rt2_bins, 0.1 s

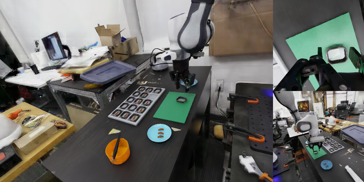R 422 -118 61, 0 0 -100, -92 39 0, 53. Camera 225 530 450, 54 -70 -47, -84 -50 -22

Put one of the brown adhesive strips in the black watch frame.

0 129 107 128 128 127 99 192
